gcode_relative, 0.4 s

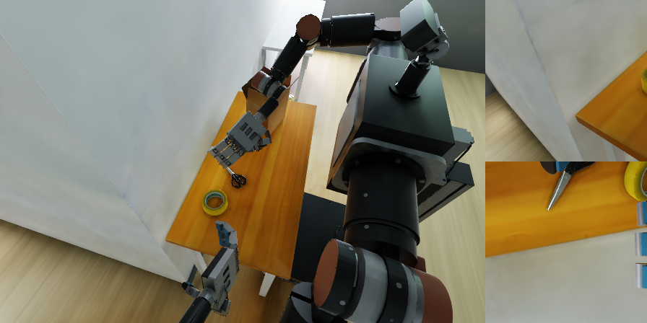R 443 18 180, 50 -29 -81, -68 -71 -16, 77, tips -101 -53 143, -125 -148 145, -95 -162 142, -68 -179 139. L 390 473 164, 94 -1 -34, -1 -100 2, 144, tips -104 36 147, -157 205 127, -127 221 127, -94 233 127. Camera 194 601 942, 22 -57 -79, -93 -36 0

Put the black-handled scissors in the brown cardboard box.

T1 G91 G1 X-15.5 Y15.2 Z-94.3 A-3.1 B-3.7 C-3.1 S79.4
